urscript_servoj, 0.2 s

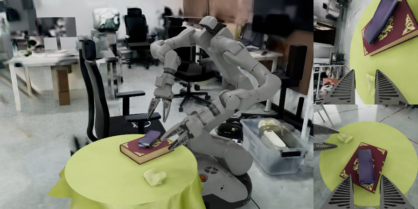R joints 28 9 -80 -76 123 -45 -63, 480 325 142, 41 39 -82, 69 -72 0, 79. L joints 89 54 -44 -97 17 -21 -40, 510 552 115, 82 -12 -56, -57 -8 -82, 58. Camera 970 1691 748, -32 -88 -34, -94 34 0
servoj([0.4854, 0.1640, -1.4042, -1.3232, 2.1457, -0.7807, -1.1020]) # right
rq_move(88) # right
servoj([1.5508, 0.9464, -0.7690, -1.6870, 0.3046, -0.3675, -0.7004]) # left
rq_move(131) # left

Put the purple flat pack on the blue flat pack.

servoj([0.5819, 0.1078, -1.4809, -1.4300, 2.2562, -0.6815, -1.1074]) # right
rq_move(84) # right
rq_move(128) # left
